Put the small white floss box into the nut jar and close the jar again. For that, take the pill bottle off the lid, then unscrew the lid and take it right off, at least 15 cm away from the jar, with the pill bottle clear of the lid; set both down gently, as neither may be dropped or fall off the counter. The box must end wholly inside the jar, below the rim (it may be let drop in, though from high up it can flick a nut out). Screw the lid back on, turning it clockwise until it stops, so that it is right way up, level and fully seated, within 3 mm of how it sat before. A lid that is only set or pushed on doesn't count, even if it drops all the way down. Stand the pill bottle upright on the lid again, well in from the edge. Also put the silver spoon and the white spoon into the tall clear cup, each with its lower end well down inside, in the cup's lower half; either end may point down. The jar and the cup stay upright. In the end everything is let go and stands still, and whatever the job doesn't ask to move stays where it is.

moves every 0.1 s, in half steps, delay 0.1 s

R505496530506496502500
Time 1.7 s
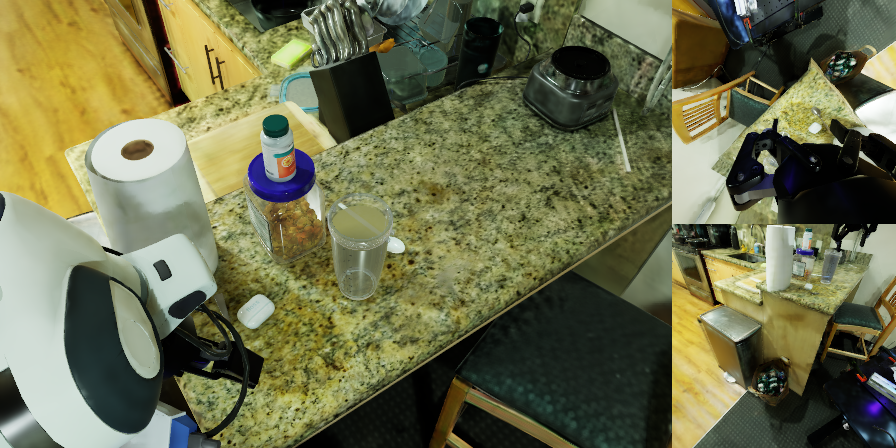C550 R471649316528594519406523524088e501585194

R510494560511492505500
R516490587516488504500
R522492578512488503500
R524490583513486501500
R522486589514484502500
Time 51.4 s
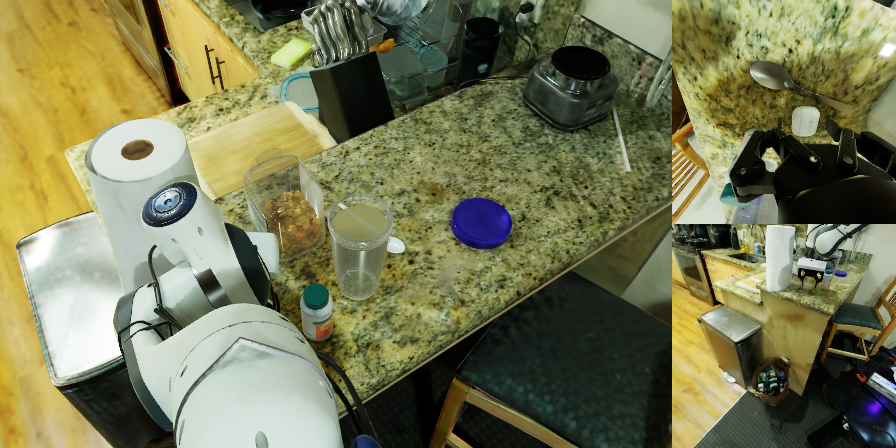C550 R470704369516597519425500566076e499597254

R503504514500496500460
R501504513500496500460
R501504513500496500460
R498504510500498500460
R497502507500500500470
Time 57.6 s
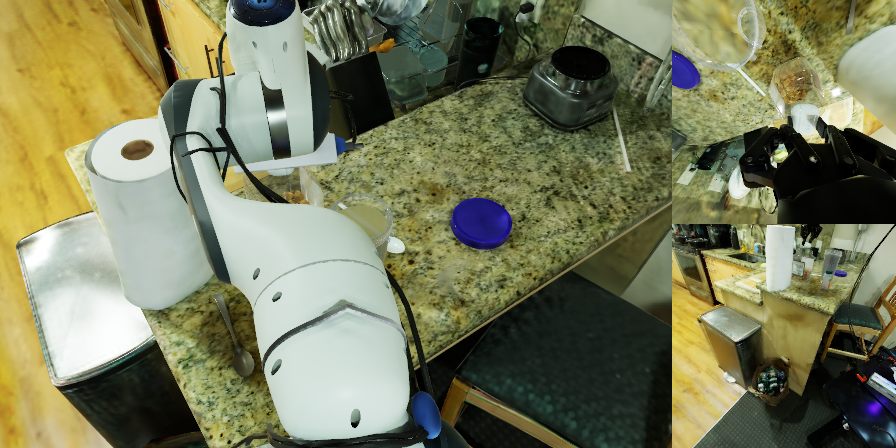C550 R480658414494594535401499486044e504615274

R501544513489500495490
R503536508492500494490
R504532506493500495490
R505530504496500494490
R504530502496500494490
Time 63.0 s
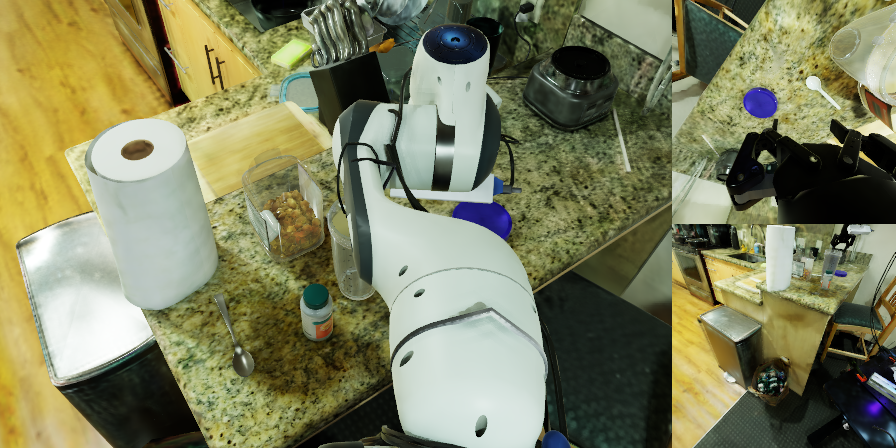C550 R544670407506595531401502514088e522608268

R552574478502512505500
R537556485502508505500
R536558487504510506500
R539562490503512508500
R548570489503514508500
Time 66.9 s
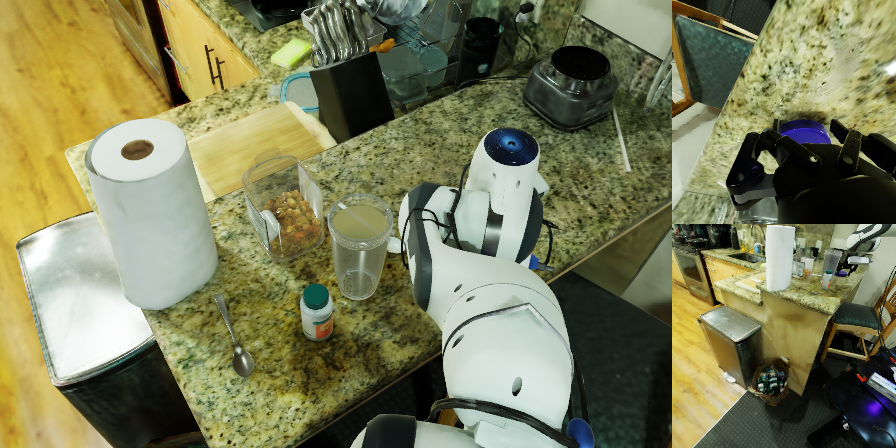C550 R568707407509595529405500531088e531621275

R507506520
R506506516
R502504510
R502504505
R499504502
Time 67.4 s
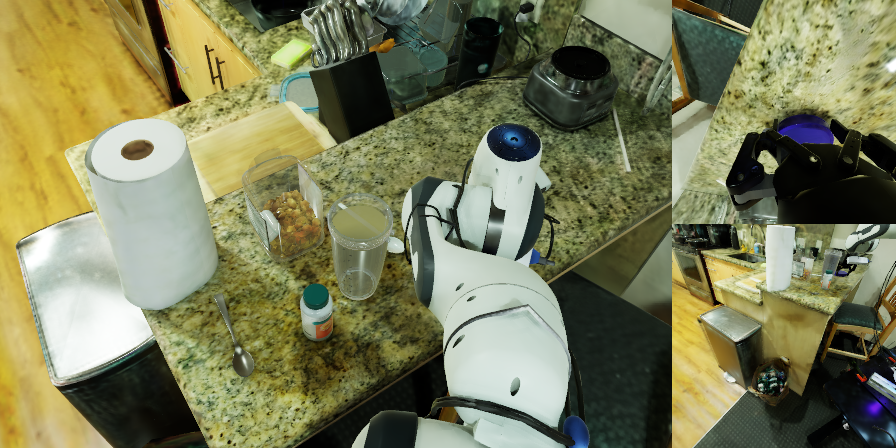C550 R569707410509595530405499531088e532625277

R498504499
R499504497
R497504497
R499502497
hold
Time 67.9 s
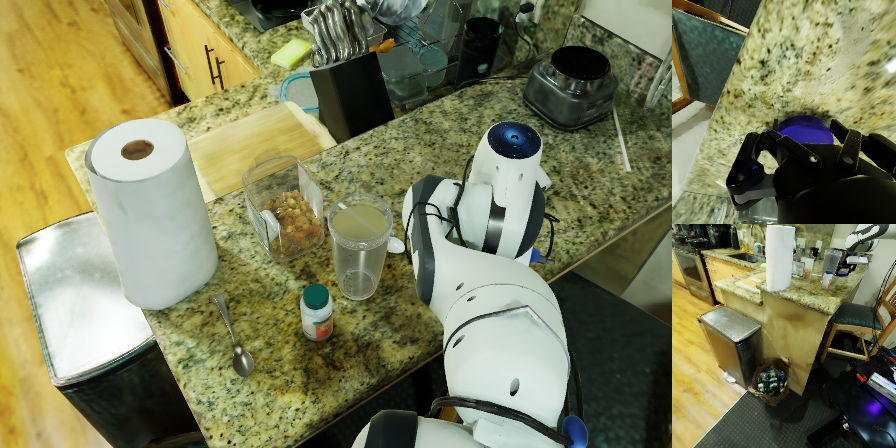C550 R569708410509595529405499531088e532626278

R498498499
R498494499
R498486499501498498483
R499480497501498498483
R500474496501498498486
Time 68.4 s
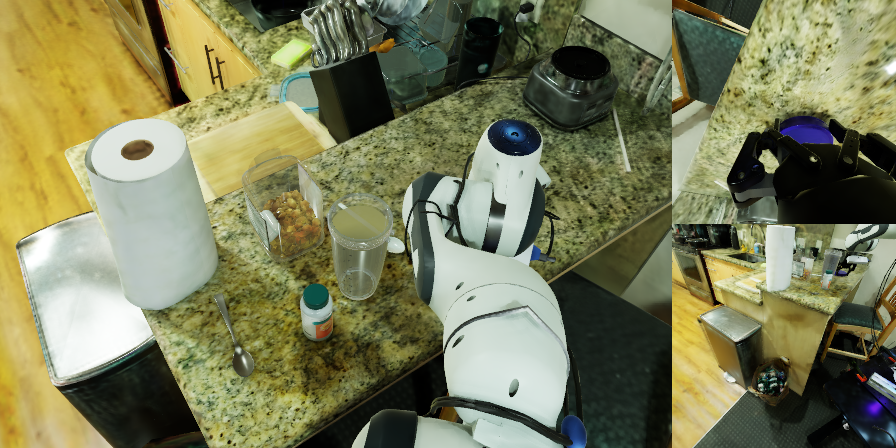C550 R569707411508596528405499530084e532626278

R499470493498498499487
R499464493498500499487
R499458493498500499487
R499466493
R498474490
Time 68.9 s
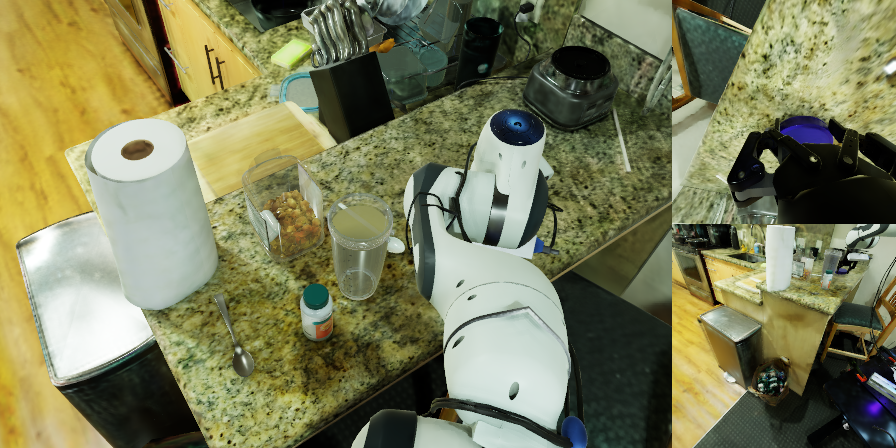C550 R569703411508596528405500530083e532626278

R498484490
R496488488
R498490488
R498490488
R498490488
R498492488
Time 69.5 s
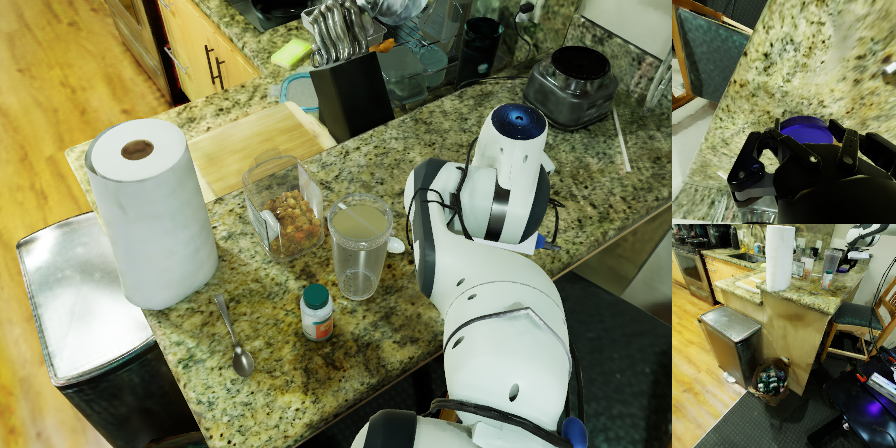C550 R569701411508595528405500530083e532626278

R498496488
R498502490
R499504493
R502504496
hold
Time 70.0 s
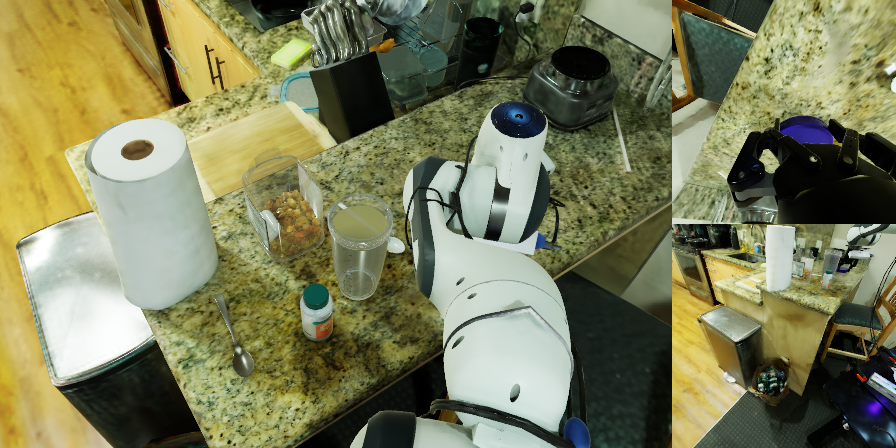C550 R569700410508596527404500530083e531624277

R504500502
R505500504
R505498504
R504500506
R504500506
R502500505
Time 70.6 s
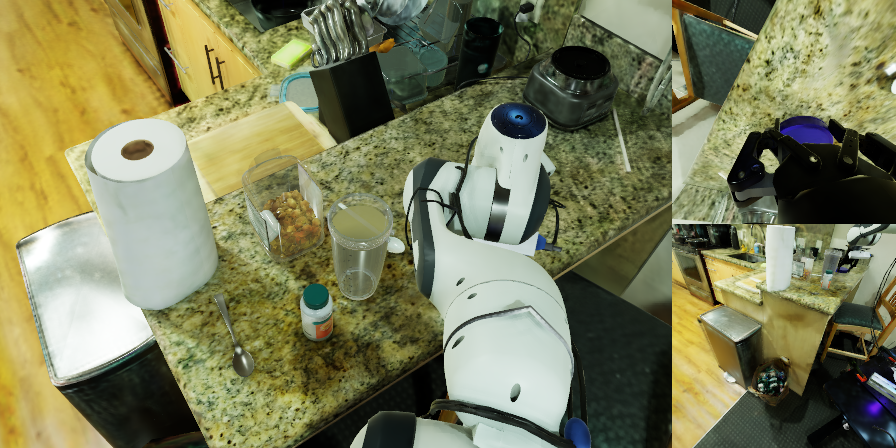C550 R569700409508596527404500530083e531624277

R500500504
hold
hold
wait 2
R466474499500498500490
R432444496500494500490
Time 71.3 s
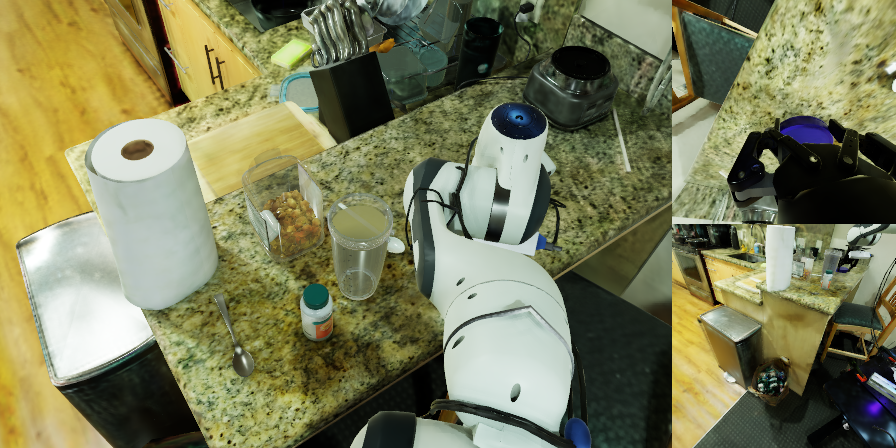C550 R569700410509596528404500530083e530623276

R402418492500492500490
R383400484500490500490
R377396473497492501490
R380398465495494502490
R385402463493494501490
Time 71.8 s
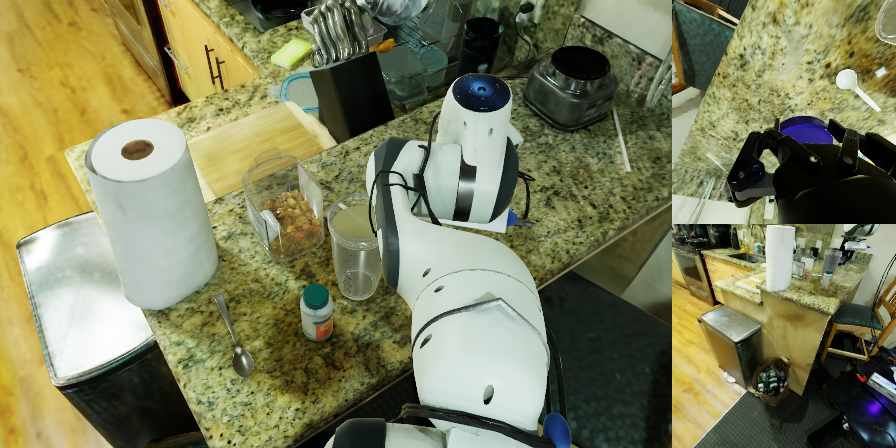C550 R549683412507595532402500522083e524616273

R389406465493494501490
R391408466494496500490
R392408468494496500490
R393410471492496499490
R394408473493496497490
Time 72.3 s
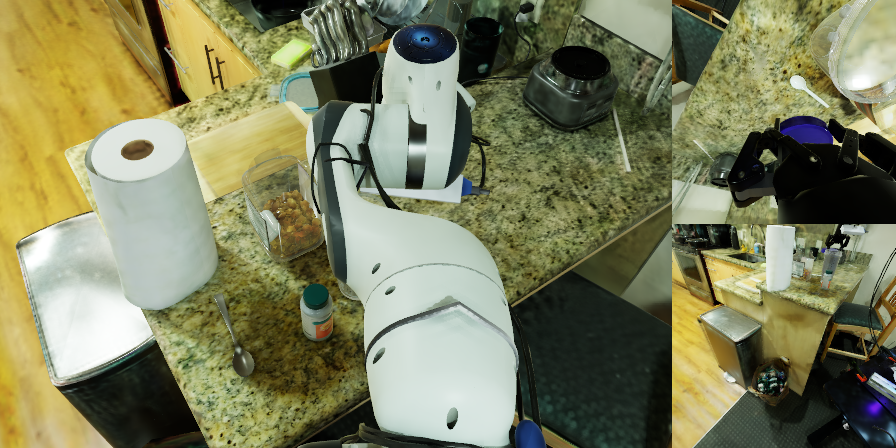C550 R529667409504595532401499516083e518608269

R403422477494494498490
R410436482496494498490
R424454484496496498490
R427472483496496498490
R424482479494494498490
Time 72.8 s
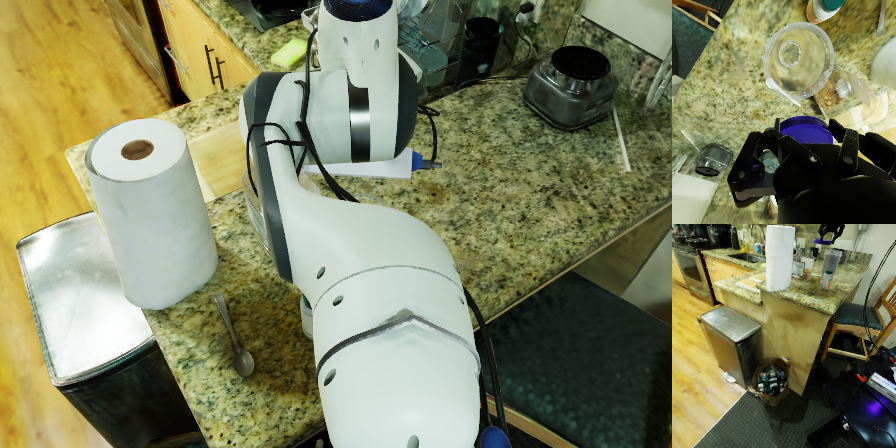C550 R509655405501595531400499509083e512605266

R421490476494492498490
R416494474495492496490
R417498470495492496490
R422500468495492496490
R447500471497496497490
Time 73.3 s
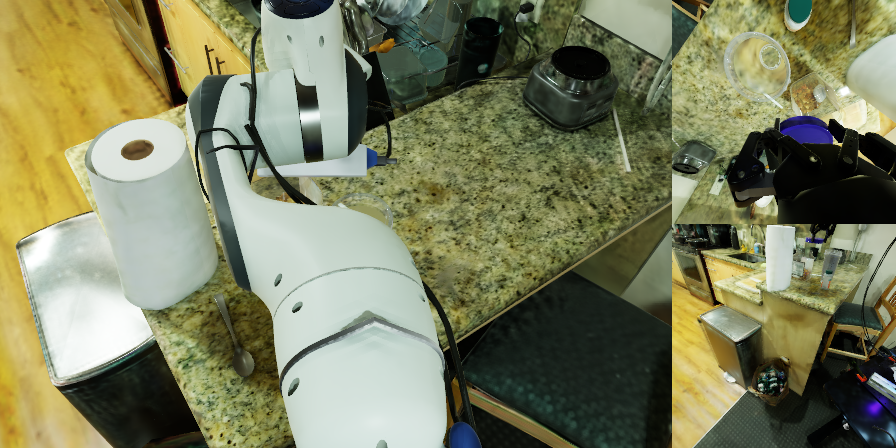C550 R492654403498595530400498500083e508604265

R458502481497498497490
R469504487499498497490
R470504494
R473504497499498497490
R481500499
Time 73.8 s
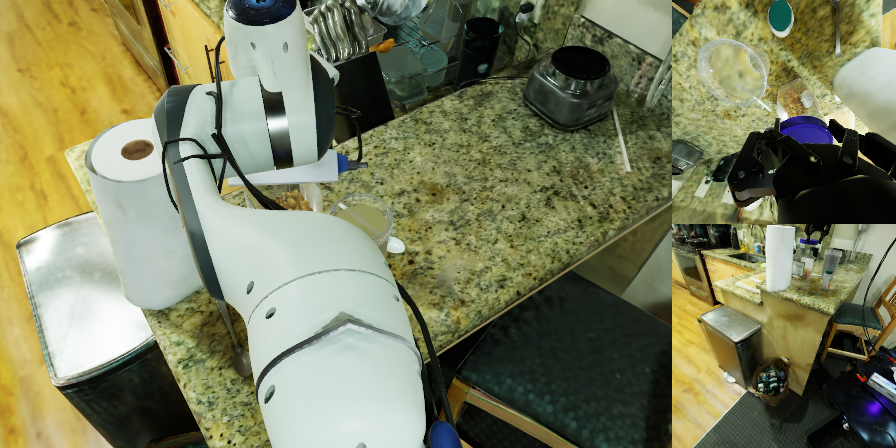C550 R483655400497596529400499495083e506603264

R489502506
R495506513
R497508518
R496510524
R495510528
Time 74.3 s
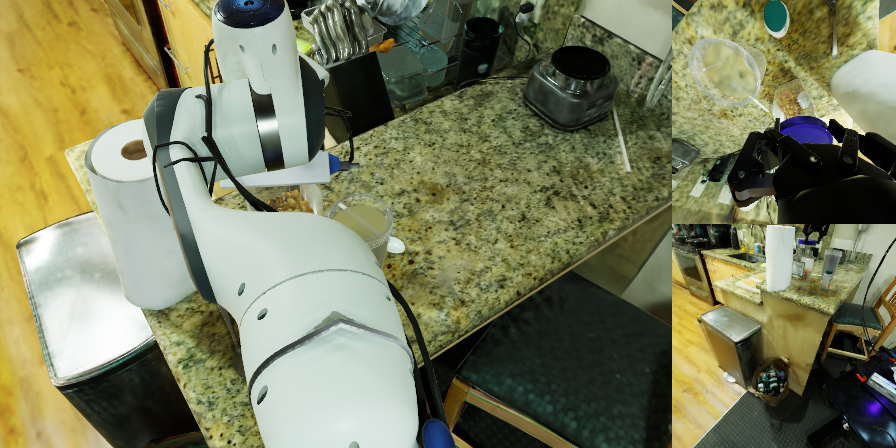C550 R480656400497596529400499493083e505604264

R494508530
R497504527
R499500523
R501496520
R501494518
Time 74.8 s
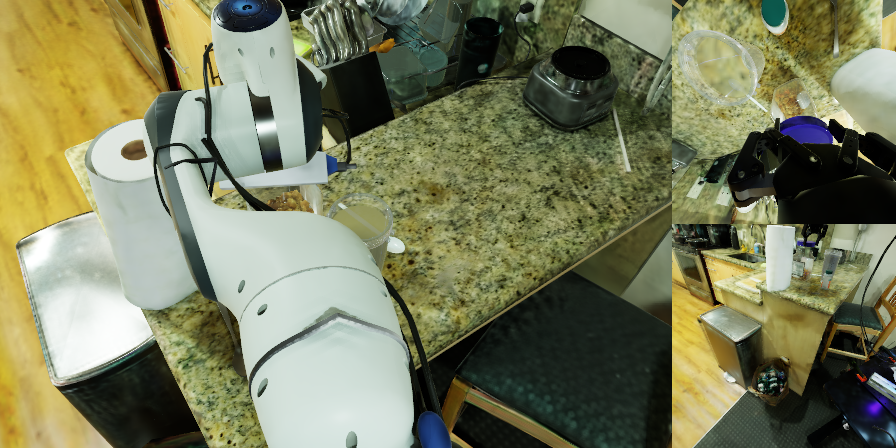C550 R480658402497596528400499493083e504605266

R501496518
R500496515
R500494511
R500492504
R500490500
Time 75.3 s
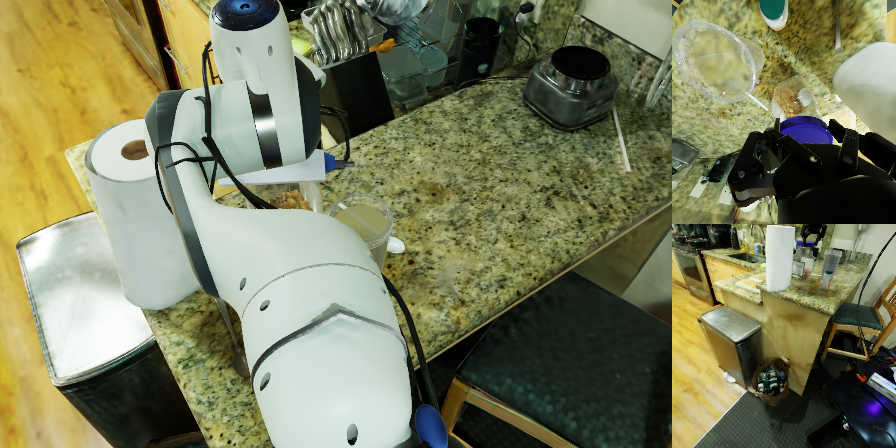C550 R480658404498596529400500495083e504607268

R501492498
R500496496
hold
R502504496
R502504496
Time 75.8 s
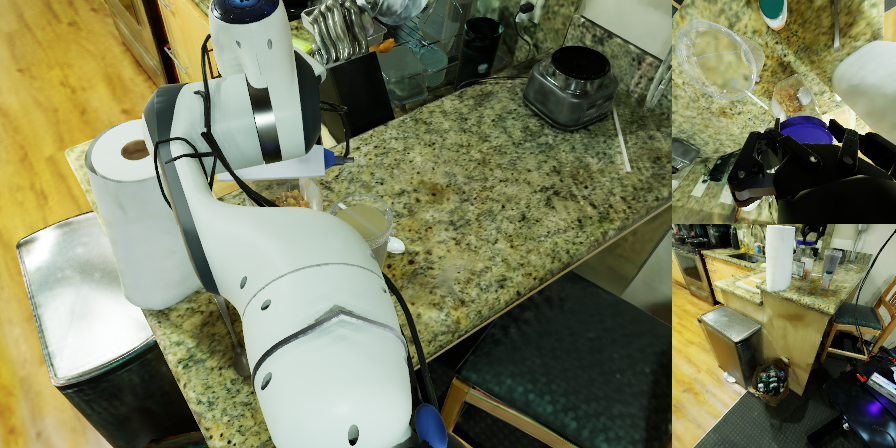C550 R480657404498596529400500495083e504608268

R502504496
R502504496
R502502496
R502502496
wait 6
R501506498
R501516498
R500524500
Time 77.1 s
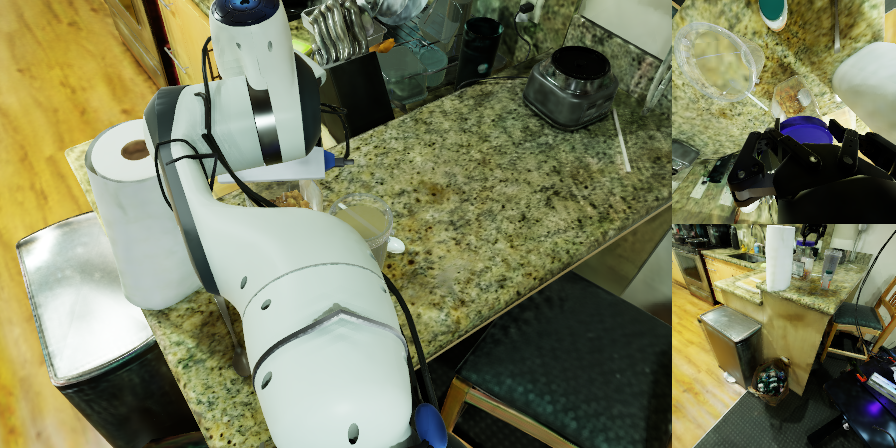C550 R480658404498596528400500495083e504608268

R500528500
R499528502
R500528500
R500524500
R500522500
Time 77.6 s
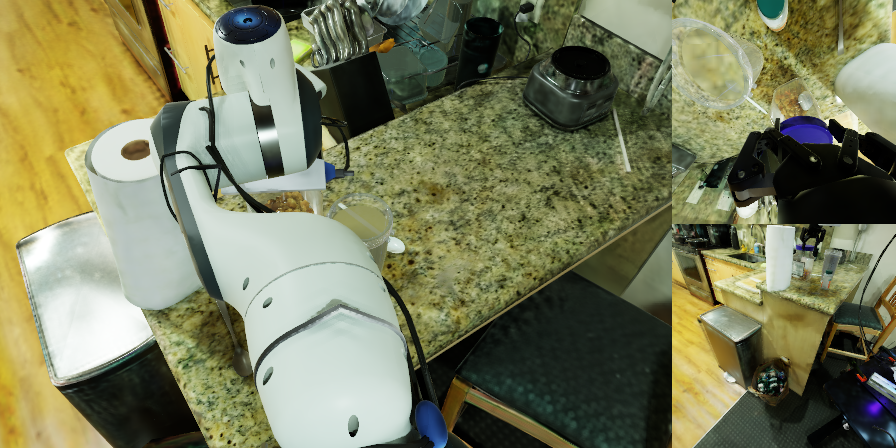C550 R480664404498596528400500495083e505608268

R500518500
R500516500
R500514500
R500514500
R500510500
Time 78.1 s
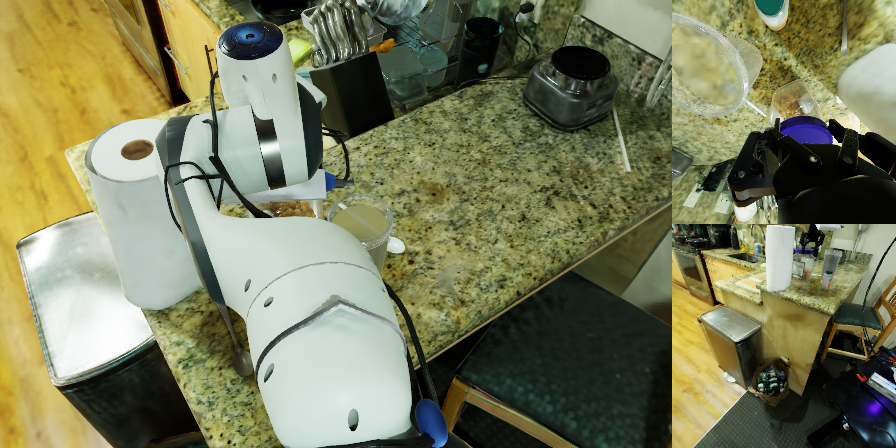C550 R480668404498596528400500495083e505607268

hold
hold
hold
hold
hold
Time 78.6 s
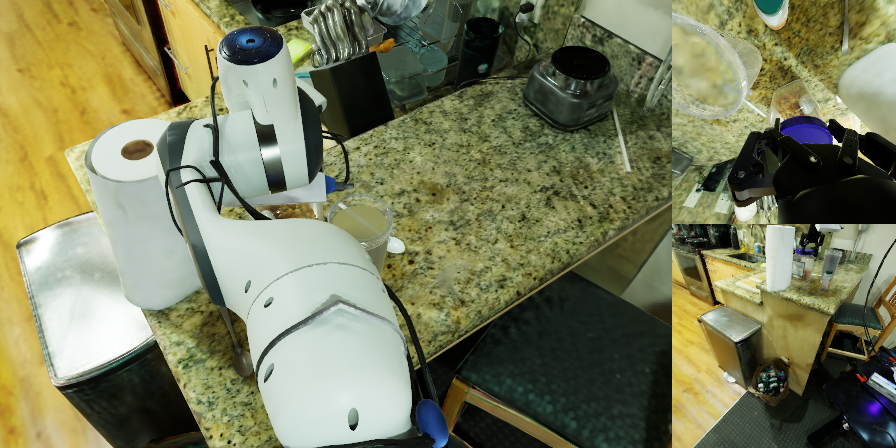C550 R480668404498596528400500495083e505607268

hold
hold
hold
hold
R502500501500500500514
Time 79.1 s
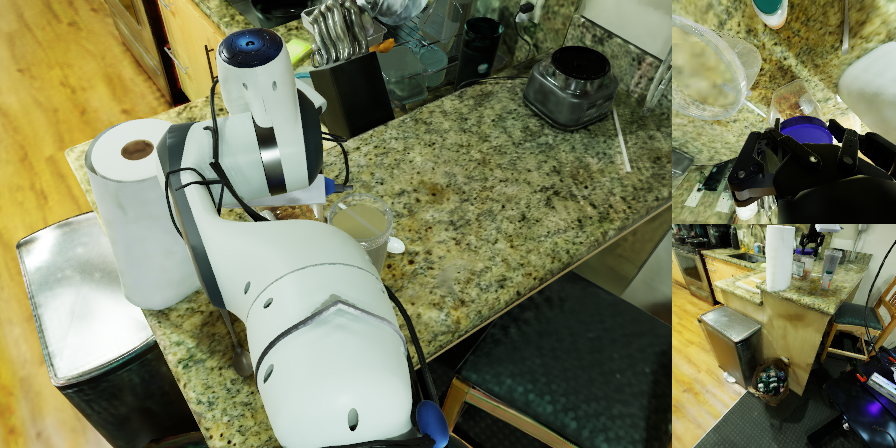C550 R480669404498596529400500495083e505607267

R502500501500498500505
R502500501500498500505
hold
R499496502
R499496502
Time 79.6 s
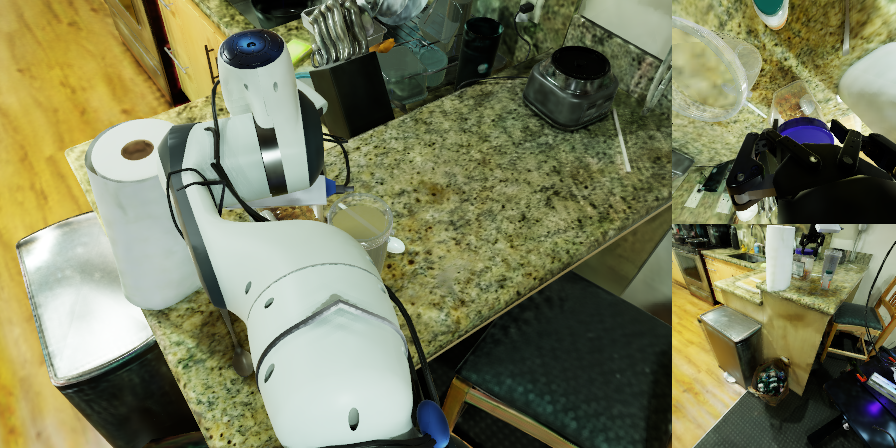C550 R480669403498596529400500495088e505606267

R499496502
hold
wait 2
R499492491
R499486480
R499466476
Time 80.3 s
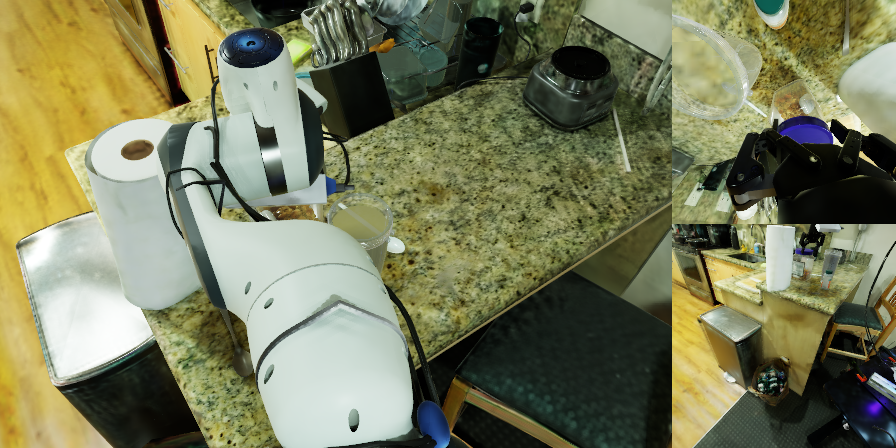C550 R480668403498596529400500495088e505606267

R498450473502500501500
R492440484510498502500
R486440492514496502500
R480454507523492503460
R477470514527492503460
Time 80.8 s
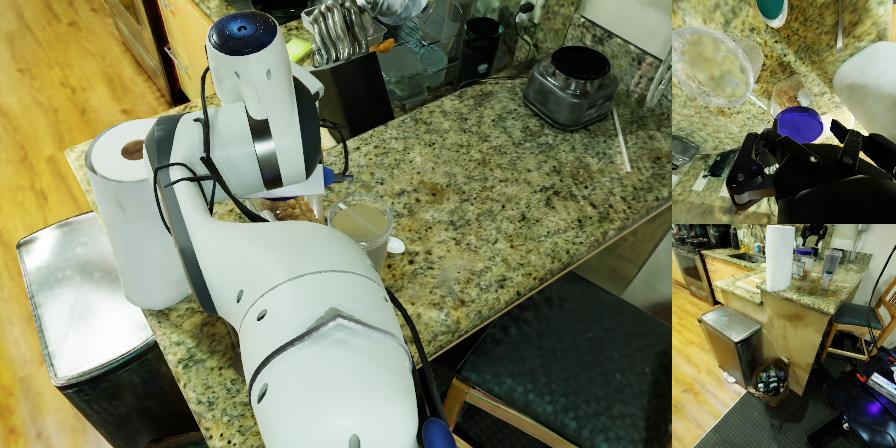C550 R479658403498593536400500493086e505602262

R480486518527492503460
R488498508517494501460
R493500506514496502460
R496496505513496501460
R495494507514496502460
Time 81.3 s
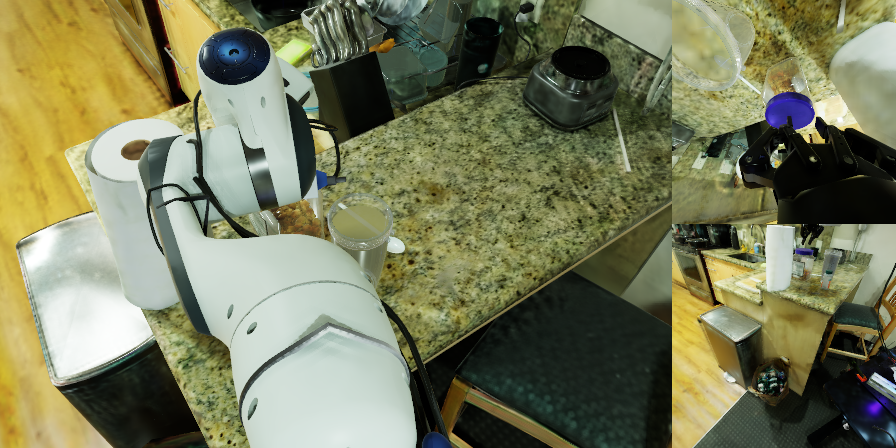C550 R474655407494587549401499489035e505599258

R492492508515496500465
R492492508513496499474
R492494508513496499484
R496496505509498499494
hold
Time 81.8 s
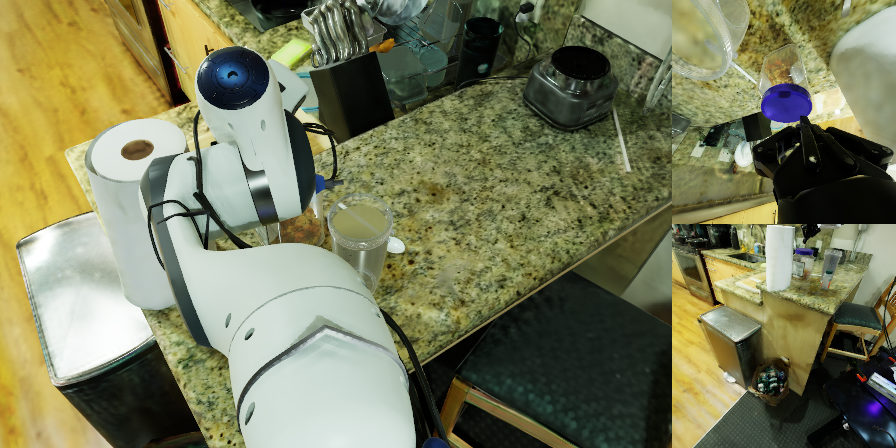C550 R472653409492582557401500486000e505598257

hold
R503498497
R505498498
R505498498
hold
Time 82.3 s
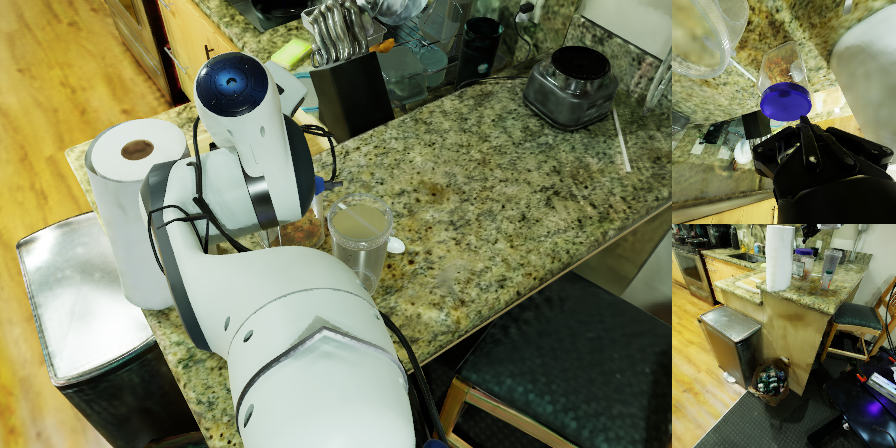C550 R472653409492581558401501486000e505597256

hold
hold
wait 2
R500522500
R500542500
R500550500
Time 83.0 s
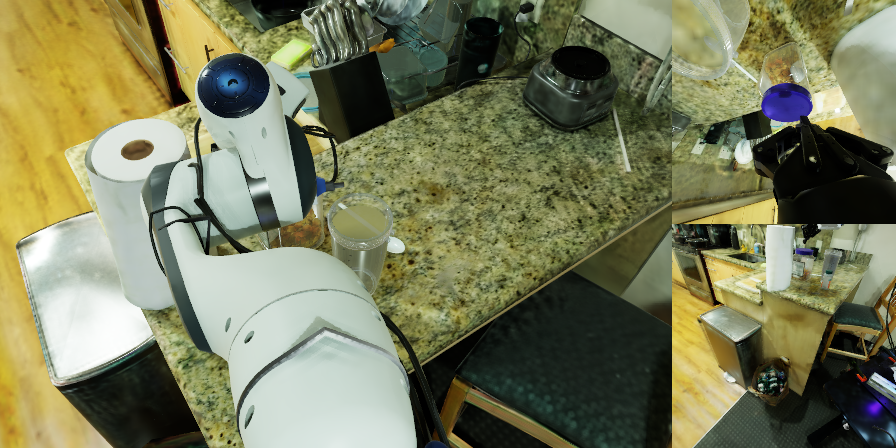C550 R473654408492581558401501486000e505597256

R500548500
R500540504
R500532506
R492520520
R483512532
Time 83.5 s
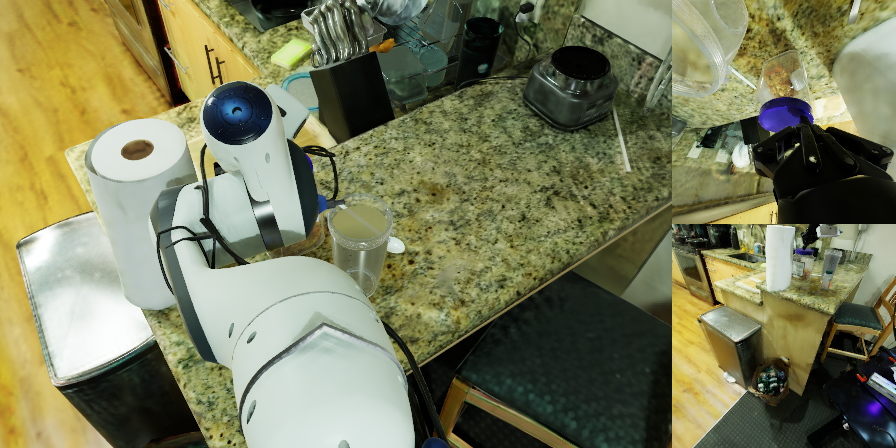C550 R473661407492581558401502484000e506598257

R478510543
R474510557
R480510565
R486512570
R497512570
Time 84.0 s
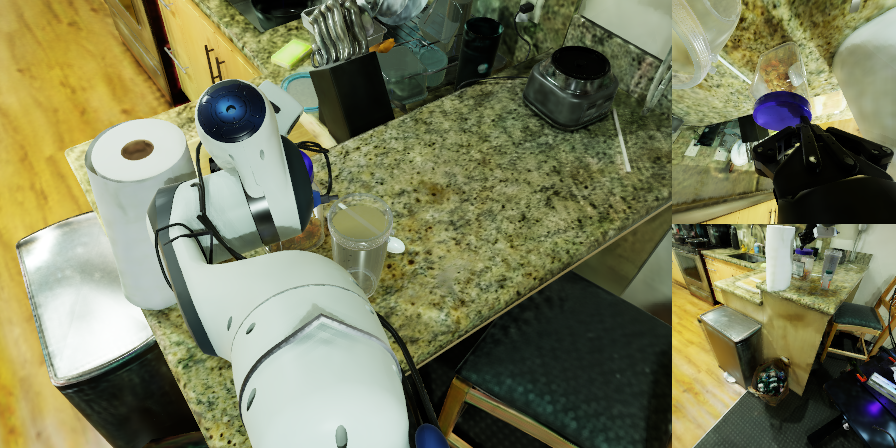C550 R470661412491580559401501484000e505600260

R501512570
R509512567
R515512563
R524512557
R528512553
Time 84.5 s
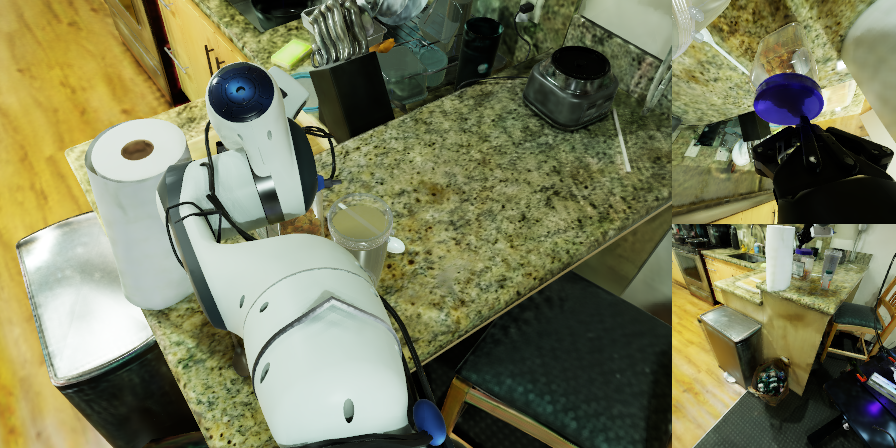C550 R472661419492580559401500486000e505605266

R534512544
R537512535
R539512525
R541512517
R537512505495496502500
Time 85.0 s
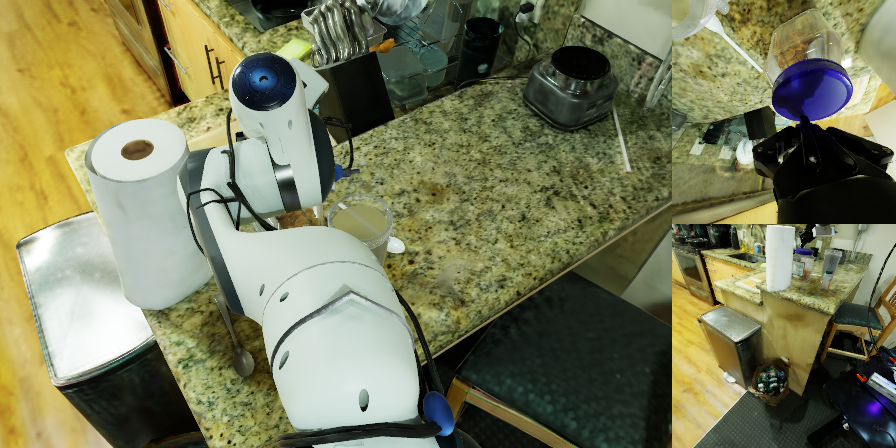C550 R480661424494580560401502487000e507609269

R534512497494496504500
R528512485494496504500
R523512475494496504500
R516512461496496505500
R513512453496498505500
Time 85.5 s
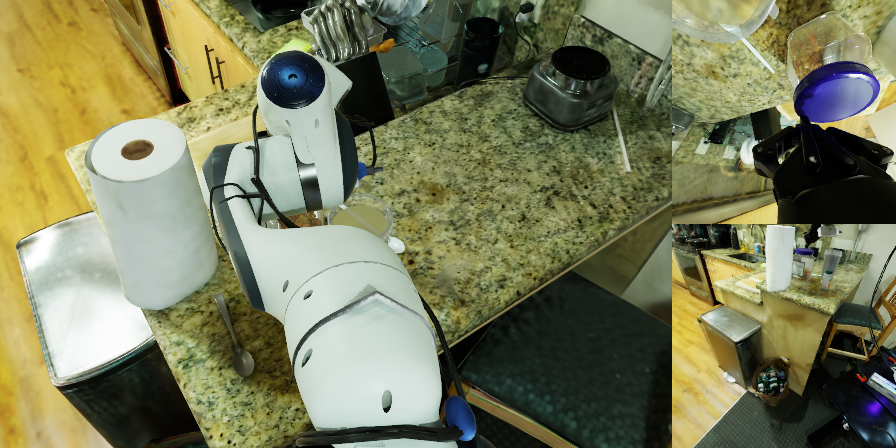C550 R488661424494580559401503487000e510608269

R506512444496498505500
R501512440494498504500
R497512451494498504500
R496512464496498505500
R492494473496498505500
